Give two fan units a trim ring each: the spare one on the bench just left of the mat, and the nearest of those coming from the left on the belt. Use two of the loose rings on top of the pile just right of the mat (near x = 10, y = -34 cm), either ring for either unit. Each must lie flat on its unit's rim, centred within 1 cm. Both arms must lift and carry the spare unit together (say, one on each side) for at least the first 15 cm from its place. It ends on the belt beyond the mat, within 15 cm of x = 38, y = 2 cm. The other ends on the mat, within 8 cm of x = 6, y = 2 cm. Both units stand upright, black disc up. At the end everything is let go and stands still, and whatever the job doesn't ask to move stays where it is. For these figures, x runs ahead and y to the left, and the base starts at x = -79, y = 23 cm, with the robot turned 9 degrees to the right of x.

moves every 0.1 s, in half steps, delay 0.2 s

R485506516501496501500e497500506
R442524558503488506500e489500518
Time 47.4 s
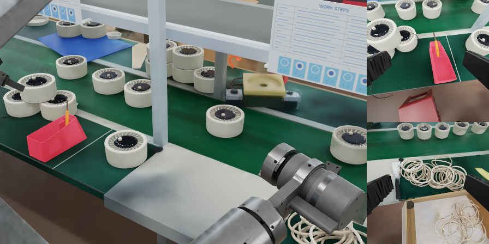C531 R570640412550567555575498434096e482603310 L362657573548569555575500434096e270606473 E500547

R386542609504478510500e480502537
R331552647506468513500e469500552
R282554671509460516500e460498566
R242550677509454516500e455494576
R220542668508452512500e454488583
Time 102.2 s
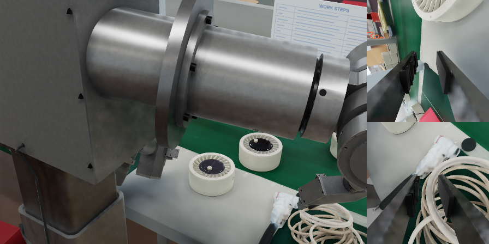C531 R578697471462579548591522535024e601657357 L489694529528563573476578442025e399651514 E500547

R498508497
R499506498
R499504498
R499502498500500500476
R500500500500500500476
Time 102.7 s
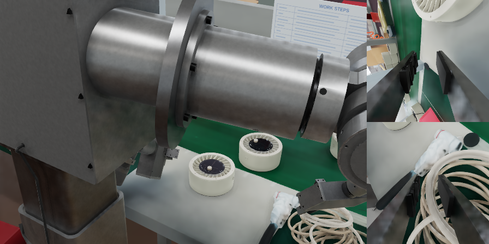C531 R578699470462579548591522535024e600657356 L489694529528563573476578442025e399651514 E500547

R500500500500500500495
hold
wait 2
R501494502
R500488504
R499474510
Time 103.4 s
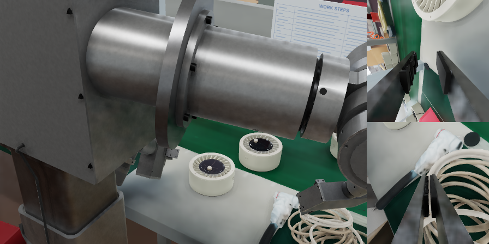C531 R578699470462579547591522535003e600657357 L489694529528563573476578442025e399651514 E500547

R496464517
R473458524506494498498
R449456528511486498498
R443456529513484499498
R444456531513486499498
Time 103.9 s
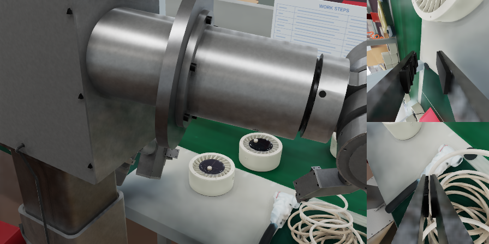C531 R572689475460578548589520541003e600658362 L489694529528563573476578442025e399651514 E500547

R469476515506492498498
R493494504
hold
hold
hold
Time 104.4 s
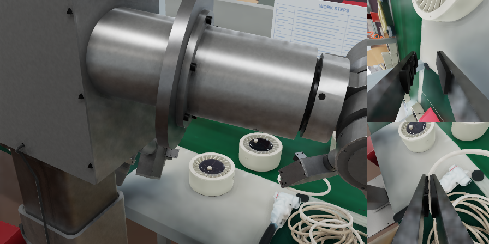C531 R564684480457575551586517548002e593660372 L489694529528563573476578442025e399651514 E500547

R481510519504498502498e486506511
R428528566510490505498e448518542
R360544612518480505499e409526581
R308546633524474501499e383522600
R287538623527470497499e377510601
R304522593525470494499e394498586
R371508553516482495499e433494554
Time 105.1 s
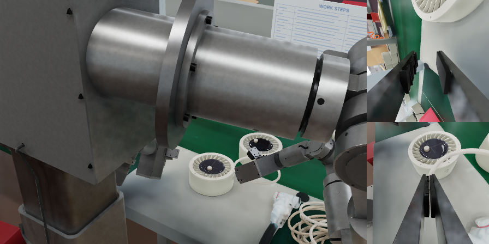C531 R521695509446565554573504568002e576663386 L489694529528563573476578442025e399651514 E500547

R450500518504494500499e475496520
R492498503
hold
hold
hold
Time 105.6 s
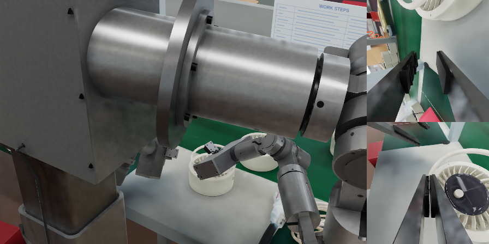C531 R509695514444563554569500572002e565662396 L489694529528563573476578442025e398651514 E500547

R496504509496500498499
R494506520492502495499
R497512514
R498522504
R499518498
R499512498
R500514500
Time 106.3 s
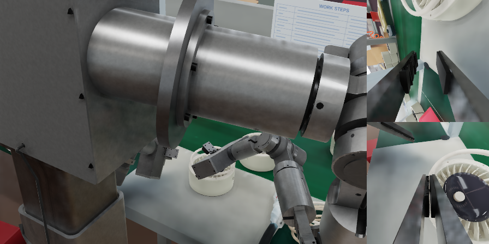C531 R508699517446566552570501571002e564662399 L489694529528563573476578442025e398651514 E500547

R499512498
R499508498
R500504500500500500514
R500500500500500500511
R499496498500500500513
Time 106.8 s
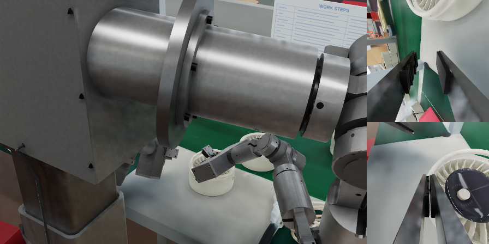C531 R508701517446566552570501571012e564662398 L489694529528563573476578442025e398651514 E500547

R499492498500500500510
R502482499
R503472498
R513452490
R522434482
